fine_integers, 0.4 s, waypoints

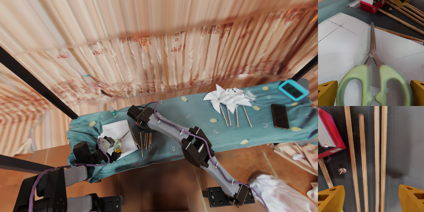R 362 61 23, 18 -2 -98, -13 -99 -1, 57. L 281 252 26, 61 -58 -54, -69 -73 1, 75. Camera 46 20 835, 50 -3 -87, -8 -100 -1
36235,6148,2349,31179,-1998,2921,5686,28118,25198,2572,23022,-9071,12523,7549

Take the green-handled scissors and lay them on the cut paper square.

35662,6287,407,31238,-1901,2195,5666,28343,25269,2588,23060,-9118,12738,5568
